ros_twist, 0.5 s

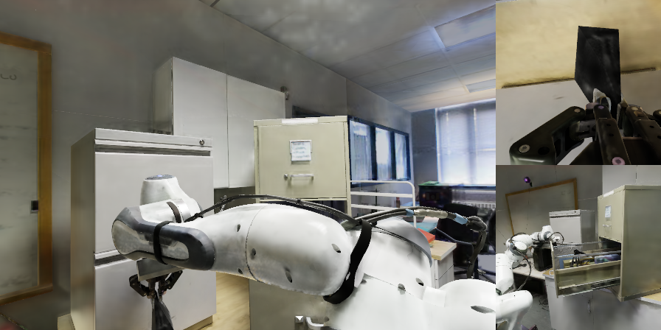R 730 326 205, 29 -4 -96, 9 100 -2, 13. Camera 46 515 552, 80 -60 3, -60 -80 -3

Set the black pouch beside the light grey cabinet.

twist: {linear: {x: 0.007, y: 0.004, z: -0.111}, angular: {x: 0.01, y: 0.14, z: 0.00}}
gripper: {position: 0.000}
